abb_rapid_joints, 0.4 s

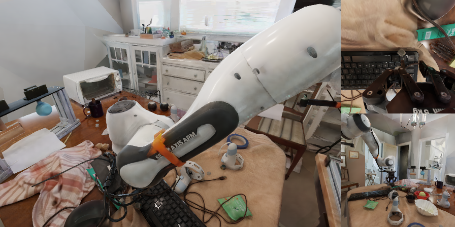R joints 36 59 -18 -78 19 134 123, 670 279 83, 1 -1 -100, 94 -33 1, 38. Camera 386 519 616, 45 -73 -52, -85 -52 0
MoveAbsJ [36.4,58.7,-18.0,-78.1,18.6,134.2,122.9], vmax, fine, tool0;
g_MoveTo 38.4;

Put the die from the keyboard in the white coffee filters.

MoveAbsJ [37.7,57.6,-17.4,-80.0,19.3,134.8,124.0], vmax, fine, tool0;
g_MoveTo 38.0;
